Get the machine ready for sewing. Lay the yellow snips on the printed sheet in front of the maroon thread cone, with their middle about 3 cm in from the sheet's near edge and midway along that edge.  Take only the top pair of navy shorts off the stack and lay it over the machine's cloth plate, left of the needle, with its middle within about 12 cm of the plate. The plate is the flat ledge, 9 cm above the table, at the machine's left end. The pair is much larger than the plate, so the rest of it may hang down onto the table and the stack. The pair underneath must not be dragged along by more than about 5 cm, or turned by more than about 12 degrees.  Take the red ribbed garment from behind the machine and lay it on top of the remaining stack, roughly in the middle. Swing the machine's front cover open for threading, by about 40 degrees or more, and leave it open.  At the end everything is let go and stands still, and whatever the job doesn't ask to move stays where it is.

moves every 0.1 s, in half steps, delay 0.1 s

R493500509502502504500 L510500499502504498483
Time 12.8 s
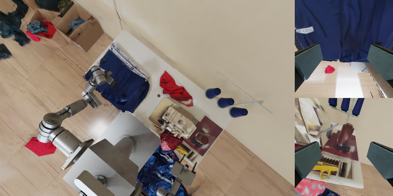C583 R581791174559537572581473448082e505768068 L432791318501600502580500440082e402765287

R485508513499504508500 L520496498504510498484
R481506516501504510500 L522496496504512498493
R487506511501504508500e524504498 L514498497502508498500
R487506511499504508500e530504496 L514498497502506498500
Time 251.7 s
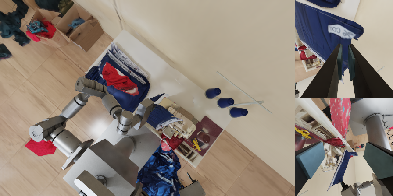C583 R567796143466567566411500455069e564718047 L512731265548579539531443576009e442696283

L500502504e502514500
L502504504e502514500
L502504502
hold
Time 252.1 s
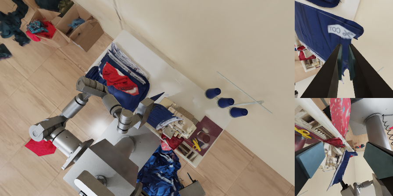C583 R567796143466567566411500455069e564718047 L512731266548579539531443576009e442698284

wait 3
L501506510498498498492
L505512518
L503510514
L503510514498496500492
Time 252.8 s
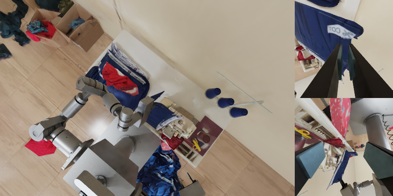C583 R567796143466567566411500455069e564718047 L513733269548579538530444577009e442700285

L507514519
L506516523498496498492
L506516525
L503510514
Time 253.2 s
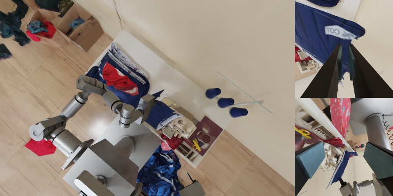C583 R567796143466567566411500455069e564718047 L514736273548578539528444578009e440702287

L503510512498498500492e500524502
L505516518498496498492e498530504
L504522520
L506518521496496498492
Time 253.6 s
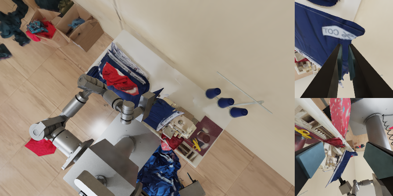C583 R567796143466567566411500455069e564718047 L515738276548578539526445579009e440706288

L503512514
L503512512
L505518516498498498492
L504520520498496496492e494534505
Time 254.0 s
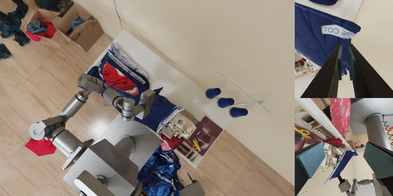C583 R567796143466567566411500455069e564718047 L516741279549578538524446581009e438709290

L504520520498496496492e494536503
L505520514496496496492
L505520516
L505520518498496498492
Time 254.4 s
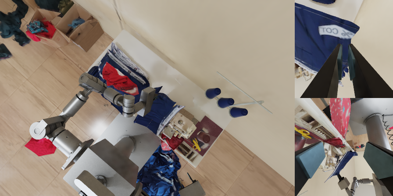C583 R567796143466567566411500455069e564718047 L517746284550577539520446582009e437715291

L503522518498496496492
L503522518498496496492
L503520516
L505520514496496498492e494532498
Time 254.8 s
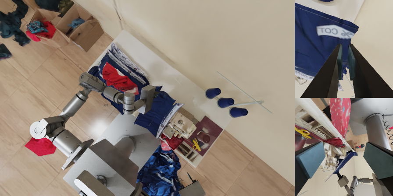C583 R567796143466567566411500455069e564718047 L518750287551576539517446583009e435719292

L507522515496496496492e494536496
L507524515496496496492
L505524516
L505522514498498498492
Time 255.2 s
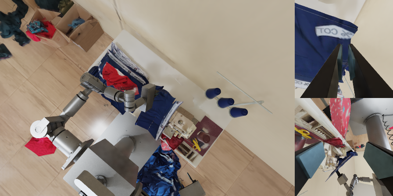C583 R567796143466567566411500455069e564718047 L520754290552576539513447584009e433725292

L505522512498496498492
L507524513
L509524511498498498492e497528492
L507524511496498498492e497530490
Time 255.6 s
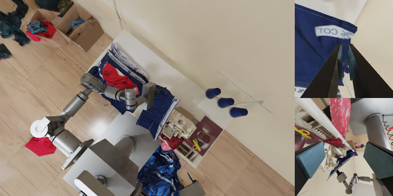C583 R567796143466567566411500455069e564718047 L521759293552575540511448585009e432728292

L505524508
L507522509498496500492
L509524509
L511526509498498498492
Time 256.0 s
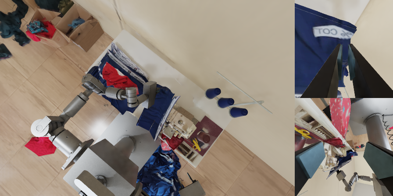C583 R567796143466567566411500455069e564718047 L523764296552576539508450586009e432733291

L509526509
L507522507498498500492
L509522507496496500492e503520486
L511524507e503524484
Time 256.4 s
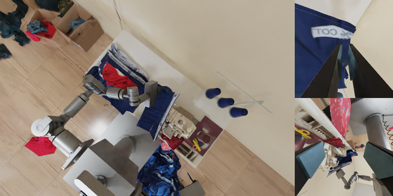C583 R567796143466567566411500455069e564718047 L525768298552576539507450587009e431735290

L510528505
L510526505498498498492
L509522507
L510524505498496500492
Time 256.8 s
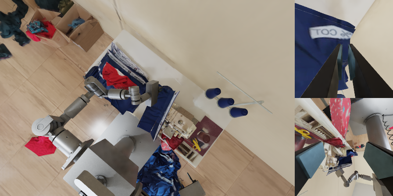C583 R567796143466567566411500455069e564718047 L527773299553576539505452587009e432739288

L510526503
L512526503496498500492
L512526505
L506516502
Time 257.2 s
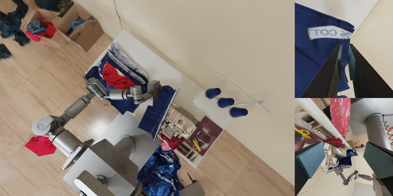C583 R567796143466567566411500455069e564718047 L530779301552576538503453588009e433741285

L506516500
L510520501e505514482
L510522499498498500492e508514481
L508520497
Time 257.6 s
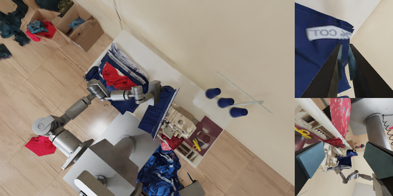C583 R567796143466567566411500455069e564718047 L531783301552576539503453588009e433742284

L508516499
L508516499498500502492
L506514498
L506512498
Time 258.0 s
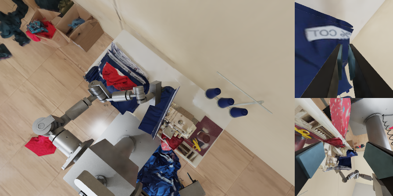C583 R567796143466567566411500455069e564718047 L533786301552577538503455589009e434743281

L506510498
L506510498
L504508498
L504508498
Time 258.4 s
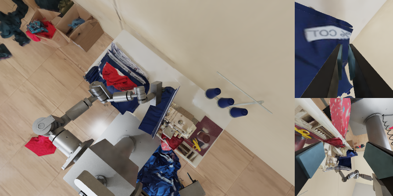C583 R567796143466567566411500455069e564718047 L534788301552577537503455589009e435744280

L504508500498500500492
L502508498
L502506498
L504506500
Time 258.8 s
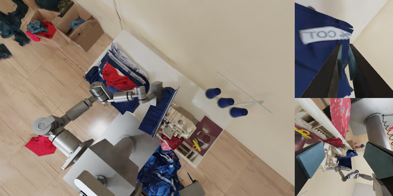C583 R567796143466567566411500455069e564718047 L535790301552577537503455589009e435744279

L502506500
L502504498
L502504498
L502504498
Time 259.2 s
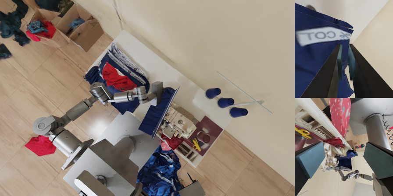C583 R567796143466567566411500455069e564718047 L535791301552577537503455589009e436744279

L502504500498498502492
L502504500
L502504498
L502504498
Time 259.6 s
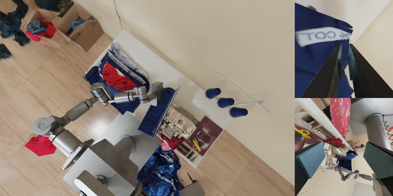C583 R567796143466567566411500455069e564718047 L536792300550578537503456590009e437744278

L502504498
L504504498
L504506500
L500504500
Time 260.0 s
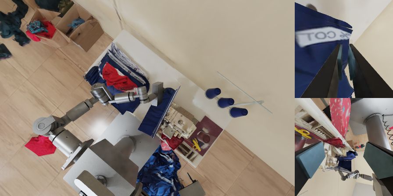C583 R567796143466567566411500455069e564718047 L536793300551578537503456590009e437744277

hold
hold
hold
hold
L494492502
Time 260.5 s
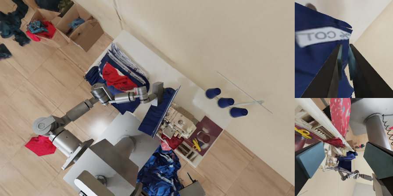C583 R567796143466567566411500455069e564718047 L537793300551578537503456590009e437744277

L488482503500496500492
L477472508500492500492
L469468512500492500492
L471478514500492498492
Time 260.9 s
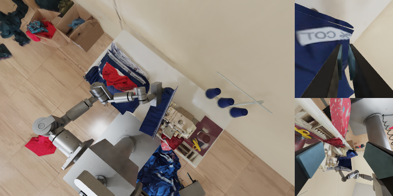C583 R567796143466567566411500455069e564718047 L533789300549578538500457590009e436744279

L475492512500492498492
L473498512500492500492
L479498510500494500492
L483508509500494500492
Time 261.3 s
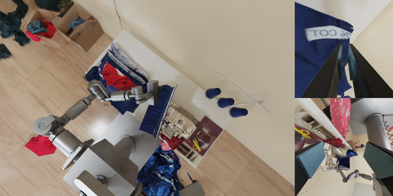C583 R567796143466567566411500455069e564718047 L527787303547578541494456590009e432745283

L483518509
L485516507
L502514500500502500492
L516516495500506500492
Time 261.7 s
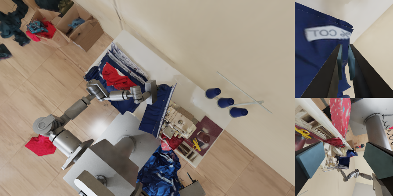C583 R567796143466567566411500455069e564718047 L525790305547578542492457590009e430747283

L515516493500508500492
L519510491500510500492
L525506492500512502492
L525504492500510500492
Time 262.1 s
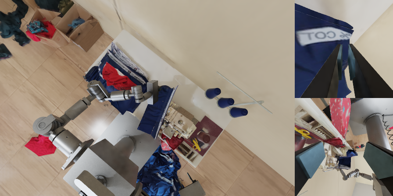C583 R567796143466567566411500455069e564718047 L528792304549578539498457590009e431747282

L514502495
L512502495500506500492
L517504493500510500492
L517504493500510500492
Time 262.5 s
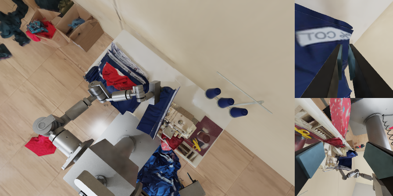C583 R567796143466567566411500455069e564718047 L532793302551578536503457590009e433746281

L516504495500508502492
L512502495e509502487
L510500495500504500492e505504488
L510504495500506500492
